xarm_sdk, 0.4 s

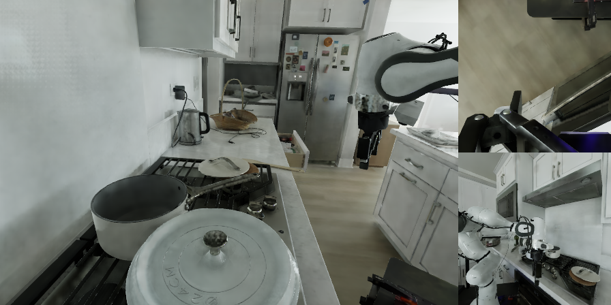R 320 -172 168, -10 -20 -97, 0 98 -21, 87. Camera 214 589 425, 62 -70 -36, -74 -67 4
arm.set_servo_cartesian([319.5, -172.4, 168.0, -168.1, -5.9, 178.9])
arm.set_gripper_position(846)

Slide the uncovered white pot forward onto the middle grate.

arm.set_servo_cartesian([381.7, -88.6, 198.0, -170.8, -2.1, 182.8])
